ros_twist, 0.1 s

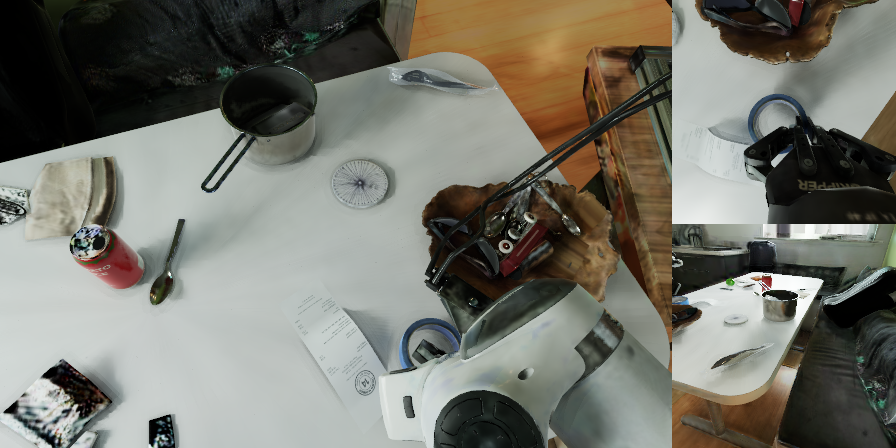R 481 416 39, -19 -30 -94, -83 55 -1, 14. Camera 640 525 680, 4 -46 -89, -100 -8 -1

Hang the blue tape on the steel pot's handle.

twist: {linear: {x: 0.168, y: 0.004, z: 0.126}, angular: {x: 0.56, y: -0.38, z: -0.01}}
gripper: {position: 0.000}
